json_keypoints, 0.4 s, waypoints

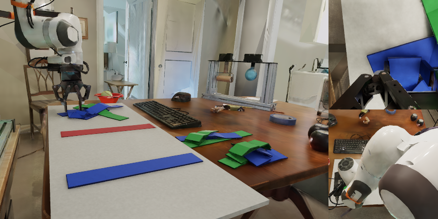R 279 264 42, 0 -6 -100, 100 6 0, 49. Camera 199 -654 249, 46 86 -22, 89 -46 5
{"arm": {"points": [279.0, 271.7, 161.9, 244.6, 262.6, 42.2, 313.5, 266.4, 42.0]}}

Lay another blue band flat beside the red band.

{"arm": {"points": [279.4, 230.6, 335.1, 251.7, 223.4, 215.3, 307.0, 230.2, 215.1]}}
